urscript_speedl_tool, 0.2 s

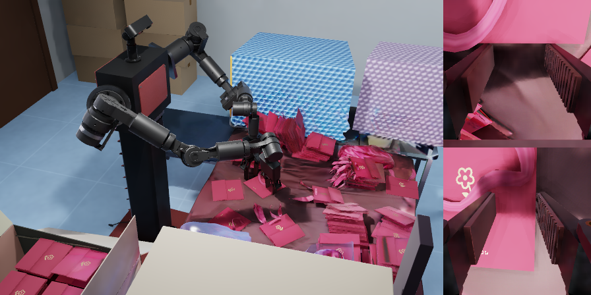R 224 1258 1515, 12 94 31, 59 18 -79, 37. L 138 1267 1617, 0 100 0, -80 0 -60, 49. Camera 1280, 0 56 83, 100 0 0

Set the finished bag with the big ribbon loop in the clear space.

speedl(in_tool([0.008, -0.001, -0.008, -0.02, 0.02, -0.02]), a=5) # right
rq_move(161) # right
speedl(in_tool([0.000, 0.000, 0.000, 0.00, 0.00, 0.00]), a=5) # left
rq_move(105) # left
